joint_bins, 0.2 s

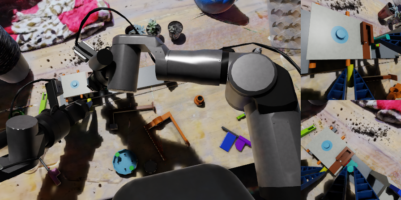R joints -97 -31 85 -77 -79 51 -58, 494 85 95, 35 34 -87, 69 -72 0, 13. L joints -86 77 -109 -119 -162 -20 144, 426 145 45, 53 -42 -73, 1 -86 50, 13. Camera 144 -7 841, 30 -6 -95, -21 -98 0

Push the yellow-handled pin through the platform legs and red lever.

128 128 128 128 128 128 128 0 126 126 127 133 130 131 129 0
